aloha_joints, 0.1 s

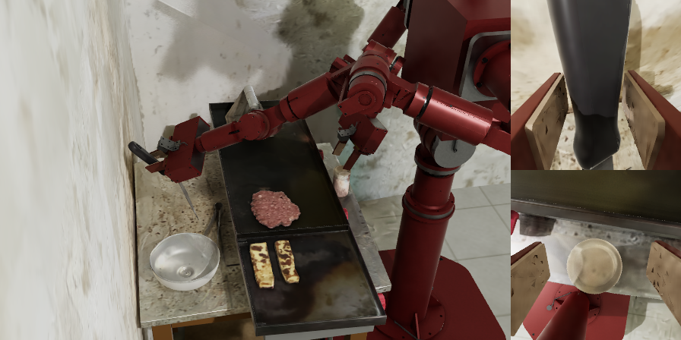R joints 128 -102 -143 -110 6 123 49, 245 -53 120, 43 7 -90, 18 -98 1, 59. L joints -19 112 84 -54 -153 -6 -47, 740 43 237, 77 -37 -52, -25 -93 28, 31. Camera 685 1262 1143, -12 -78 -61, -99 15 0
[-0.335, 1.960, 1.465, -0.950, -2.663, -0.108, -0.815, 0.42, 2.239, -1.782, -2.504, -1.912, 0.112, 2.152, 0.847, 0.80]

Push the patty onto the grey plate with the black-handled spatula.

[-0.369, 1.908, 1.374, -0.997, -2.606, -0.084, -0.798, 0.00, 2.239, -1.782, -2.504, -1.912, 0.112, 2.152, 0.847, 0.78]
